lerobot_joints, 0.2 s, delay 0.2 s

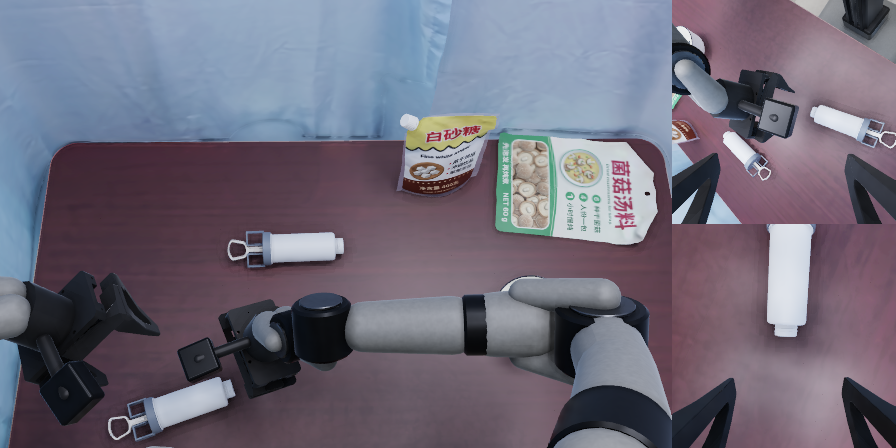R joints -43 16 -84 -109 0 51 -40, 254 148 124, -13 37 -92, 92 40 3, 68. L joints -60 109 -69 -121 -4 -64 -48, 214 248 355, -10 -55 -83, -56 72 -41, 78. Camera 20 24 1166, 39 0 -92, 0 -100 0
{"right_j1.pos": -42.7, "right_j2.pos": 16.5, "right_j3.pos": -84.4, "right_j4.pos": -109.5, "right_j5.pos": -0.4, "right_j6.pos": 51.5, "right_j7.pos": -40.0, "right_grip.pos": 76, "left_j1.pos": -60.2, "left_j2.pos": 108.5, "left_j3.pos": -68.5, "left_j4.pos": -120.7, "left_j5.pos": -4.2, "left_j6.pos": -64.0, "left_j7.pos": -47.7, "left_grip.pos": 87}

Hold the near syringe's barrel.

{"right_j1.pos": -34.4, "right_j2.pos": 7.8, "right_j3.pos": -84.3, "right_j4.pos": -100.9, "right_j5.pos": -1.3, "right_j6.pos": 54.3, "right_j7.pos": -36.7, "right_grip.pos": 80, "left_j1.pos": -60.2, "left_j2.pos": 108.5, "left_j3.pos": -68.5, "left_j4.pos": -120.7, "left_j5.pos": -4.2, "left_j6.pos": -64.0, "left_j7.pos": -47.7, "left_grip.pos": 87}
